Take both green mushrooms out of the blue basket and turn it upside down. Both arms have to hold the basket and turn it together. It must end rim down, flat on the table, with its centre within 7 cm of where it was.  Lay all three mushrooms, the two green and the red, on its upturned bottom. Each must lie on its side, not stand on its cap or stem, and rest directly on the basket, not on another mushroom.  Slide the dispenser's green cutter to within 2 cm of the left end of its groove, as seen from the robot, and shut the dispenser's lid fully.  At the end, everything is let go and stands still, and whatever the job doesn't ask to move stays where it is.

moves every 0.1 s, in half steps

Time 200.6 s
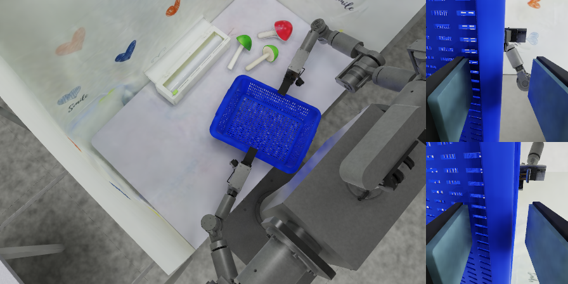C574 R562782377453523415490403480034e632747392 L536782325545500589500400500037e522759204

R498500499500500500494 L500502500500500500494
R498500499500500500494 L499500502500500500494
R500500500500500500494 L502500501498500499494
R501500498500500500494 L500500500500500500494e483502494
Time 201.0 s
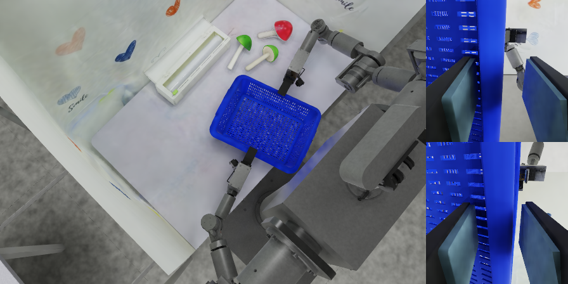C574 R562782377453523415490403480026e632747392 L536782325545500590500400500029e522759204

R500500500500500500494 L500500500500500500494e482502496
R500500500500500500494 L498502499498500499494
R500500500500500500494 L502498501500500500494
R500500500500500500494 L500500500500500500494
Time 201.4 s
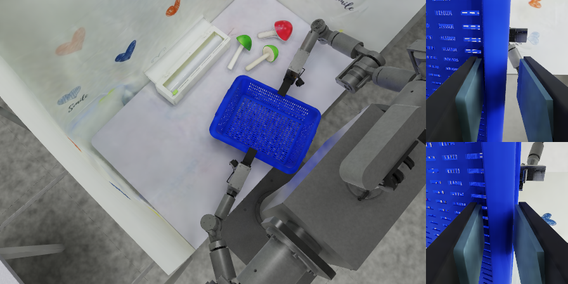C574 R562782377453523415490403480018e632747392 L536782325545501589500400501021e520759203

R500500500500500500494 L500500500500500500494
R500500500500500500494 L500500500500500500494
R500500500500500500495 L502500501500500500494
R500500500500500500495 L500500500500500500494
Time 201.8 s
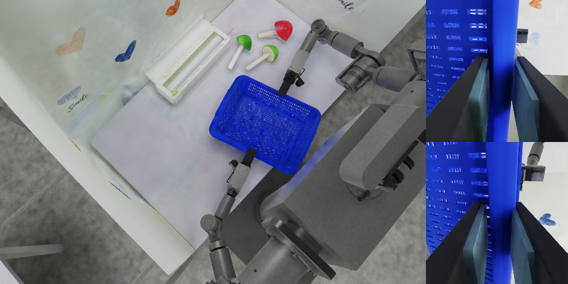C574 R562782377453523415490403480013e632747392 L536783325545501590500400501013e520759203

R500500500500500500495 L500500500500500500495
R500500500500500500507 L500500500500500500495
L500500500500500500495
R500498500 L500496500500500500495
